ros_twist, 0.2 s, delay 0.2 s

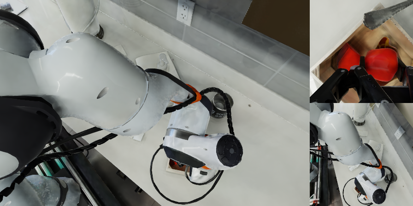R 445 -192 47, 3 23 -97, 99 -13 0, 44. Camera 242 -236 820, 29 33 -90, 75 -66 0

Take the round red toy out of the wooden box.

twist: {linear: {x: -0.004, y: -0.003, z: 0.109}, angular: {x: -0.02, y: 0.01, z: 0.10}}
gripper: {position: 0.004}
